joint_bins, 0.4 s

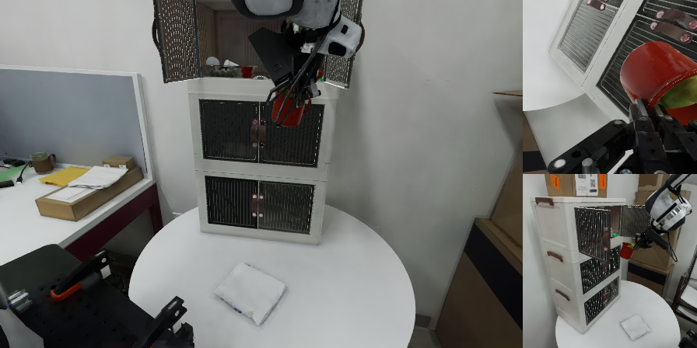R joints 4 3 -20 -126 56 148 -22, 625 -120 541, 57 28 -77, 43 70 57, 7. Camera 24 -371 624, 79 47 -40, 51 -86 2

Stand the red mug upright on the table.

128 145 127 129 127 139 127 1
